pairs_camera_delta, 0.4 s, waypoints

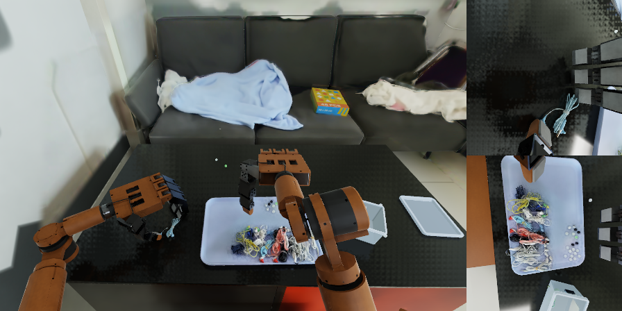R 81 136 655, -16 95 26, -82 2 -57, 114, tips -129 -30 147, -227 -163 110, -204 -195 108, -176 -221 95. L -241 240 756, -6 83 55, 20 -53 82, 69, tips -132 53 134, -167 136 125, -138 160 126, -110 184 116. Base. Camera 668, 0 -79 -61

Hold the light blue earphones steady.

R: rotation rx=+0.1 ry=+0.1 rz=+0.0 thumb thumb_x=+0 thumb_y=+0 thumb_z=+0 index index_x=+1 index_y=+0 index_z=+1 middle middle_x=+0 middle_y=+0 middle_z=+0 ring ring_x=+1 ring_y=+1 ring_z=+1 | L: position x=+1 y=-10 z=-10 rotation rx=-0.5 ry=+0.0 rz=+0.0 grip=-2 thumb thumb_x=+0 thumb_y=-1 thumb_z=+1 ring ring_x=+1 ring_y=-1 ring_z=+0 | base forward=+0 left=+0 turn_left=+0.0
